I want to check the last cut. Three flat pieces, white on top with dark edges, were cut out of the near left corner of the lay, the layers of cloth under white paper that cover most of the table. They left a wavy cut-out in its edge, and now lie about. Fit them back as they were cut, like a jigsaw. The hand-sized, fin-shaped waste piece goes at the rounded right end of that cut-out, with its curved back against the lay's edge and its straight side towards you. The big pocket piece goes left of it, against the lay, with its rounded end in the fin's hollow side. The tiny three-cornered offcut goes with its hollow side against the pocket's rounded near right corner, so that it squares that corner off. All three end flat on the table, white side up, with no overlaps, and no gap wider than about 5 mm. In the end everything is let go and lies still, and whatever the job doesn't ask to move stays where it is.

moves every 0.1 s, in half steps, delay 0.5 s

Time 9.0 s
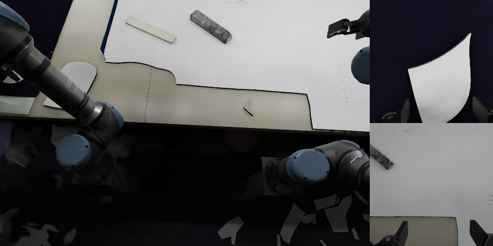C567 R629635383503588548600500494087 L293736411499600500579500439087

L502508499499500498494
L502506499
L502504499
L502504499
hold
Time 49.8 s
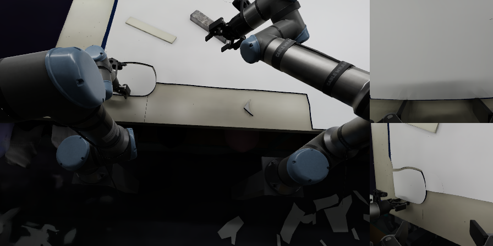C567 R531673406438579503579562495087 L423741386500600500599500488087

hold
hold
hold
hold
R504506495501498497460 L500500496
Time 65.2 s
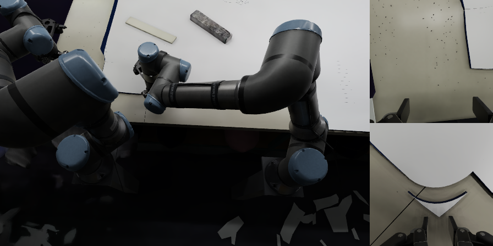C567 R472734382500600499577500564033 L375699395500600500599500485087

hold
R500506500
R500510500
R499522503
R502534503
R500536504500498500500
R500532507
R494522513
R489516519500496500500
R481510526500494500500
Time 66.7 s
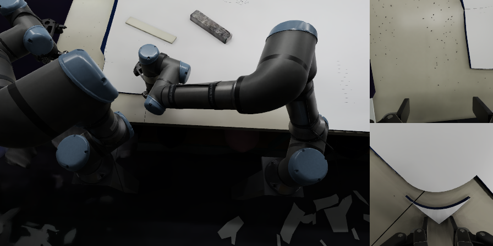C567 R471737384500600500575500566033 L375699395500600500599500485087

R495504510
R497504507
R499504503
R499504503
hold
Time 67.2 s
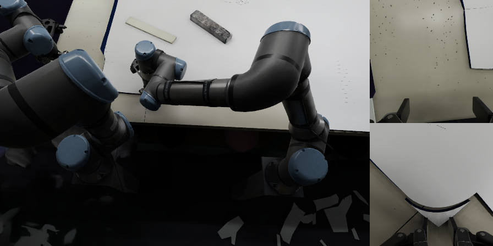C567 R467737388500600500574500568033 L375699395500600500599500485087

hold
hold
hold
hold
hold
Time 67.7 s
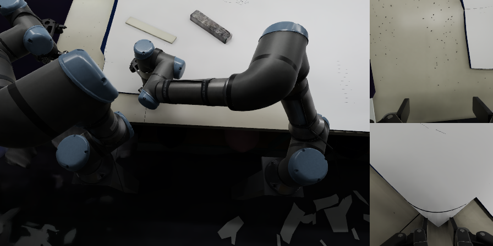C567 R467738389500600499574500568033 L375699395500600500599500485087

R504500495
R506498494
R506476491
R506450491
R501420494
R498396497501504502500
R479374501501518502540
R466358503501532502540
R451336505501548502540
R438316506500562500540
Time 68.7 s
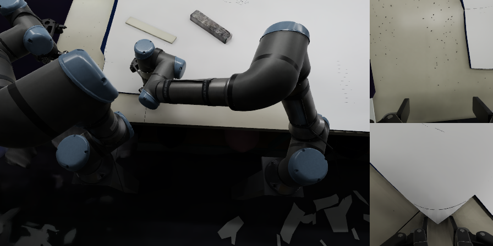C567 R468735388501600499574500568033 L375699395500600500599500485087

R432302508500570500540
R427292508500574500530
R429300507500572500517
R435314506500568500515
R450358503500552500509
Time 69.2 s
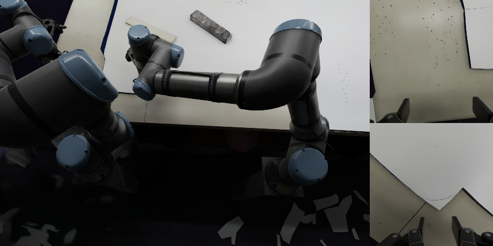C567 R464716389500600499583500556057 L375699395500600500599500485087

R463396502500538500500
R478436502500524500500
R488464500500514500500
R493482500500506500500
R497492499
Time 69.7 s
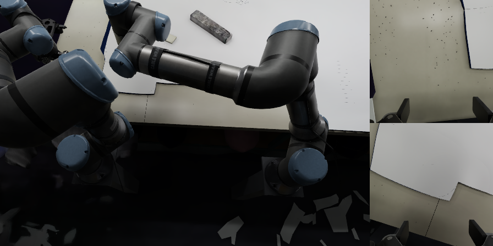C567 R453686390500600499597500522088 L375699395500600500599500485087

R497496499
hold
hold
hold
hold
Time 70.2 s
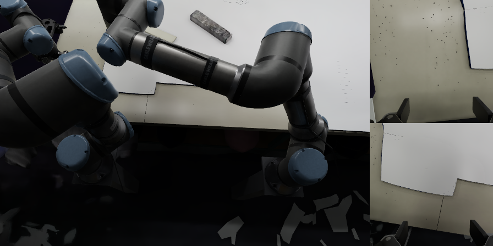C567 R450679391500600499599500512088 L375699395500600500599500485087

hold
hold
hold
hold
hold
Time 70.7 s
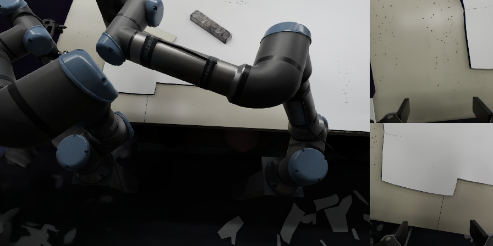C567 R450678390500600499599500512088 L375699395500600500599500485087

hold
hold
hold
hold
hold
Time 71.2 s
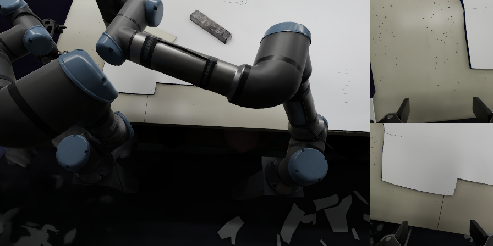C567 R450678390500600499599500513088 L375699395500600500599500485087

hold
hold
hold
hold
hold
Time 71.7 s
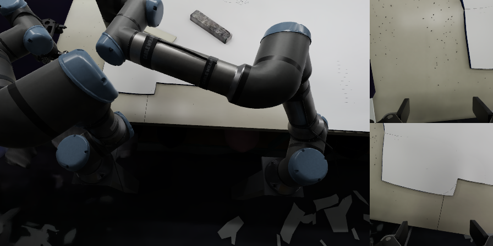C567 R450678390500600499599500513088 L375699395500600500599500485087

done
